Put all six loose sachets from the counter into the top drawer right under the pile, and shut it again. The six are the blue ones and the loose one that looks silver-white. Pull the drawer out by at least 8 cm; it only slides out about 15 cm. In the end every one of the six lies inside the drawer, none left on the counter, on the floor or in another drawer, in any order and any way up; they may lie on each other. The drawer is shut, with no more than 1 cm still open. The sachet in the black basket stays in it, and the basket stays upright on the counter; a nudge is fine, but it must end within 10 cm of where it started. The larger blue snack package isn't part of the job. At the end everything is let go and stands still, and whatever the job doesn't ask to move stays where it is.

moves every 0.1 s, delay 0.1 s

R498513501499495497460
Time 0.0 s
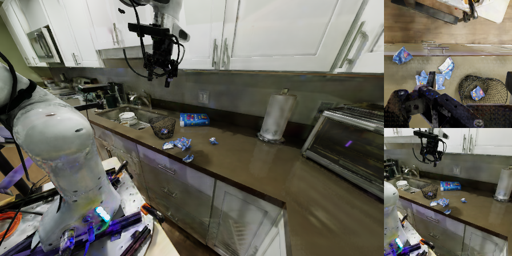C526 R466516381476597499414479547088e401453294

R497526502499490495460
R495537503499488493460
R496535502499488493461
R496533501499487493471
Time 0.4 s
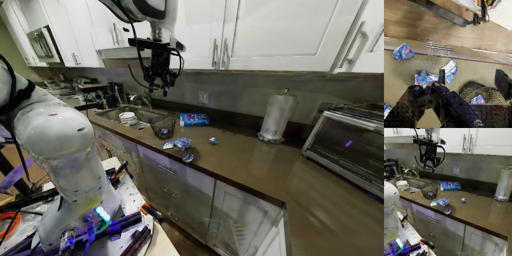C526 R464527382483598494407486535061e401453293

R496534503499487493480
R496535502499488493490
R496534502499488493500
R496533502499487493500
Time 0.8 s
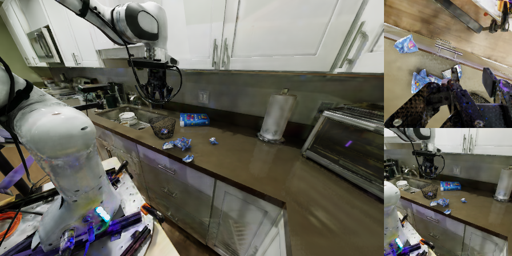C526 R462541383494599490402495517036e400454292

R497534502499487493500
R496535503499487493500
R496534503499487493500
R497534503499488493500
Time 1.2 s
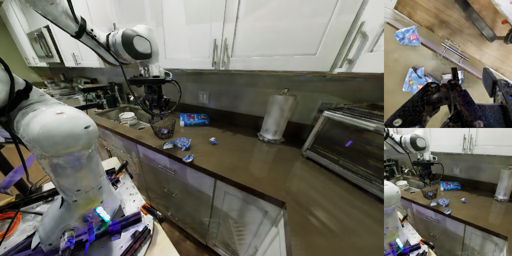C526 R460556384506599488400505497036e401454292

R497534503499488493500
R497535503499488493500
R497535503499488493500
R498535503500488493500
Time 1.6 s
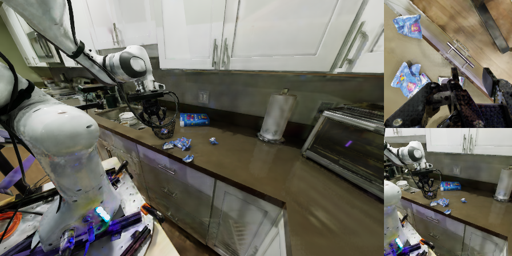C526 R459570385518598487403515478036e402452295

R498535503500488492500
R498535502500489492500
R499534502500489492500
R500534503501489492500
